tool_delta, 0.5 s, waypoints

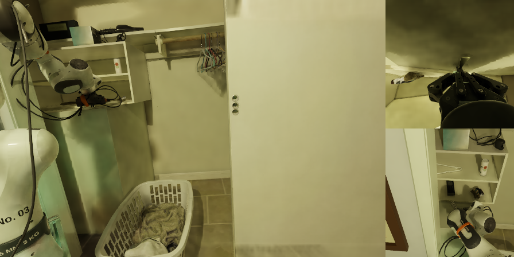R -631 43 1048, -39 57 72, -88 0 -48, 5. Camera 867, -2 23 97, 100 9 0

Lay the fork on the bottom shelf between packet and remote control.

R471501478500500501495
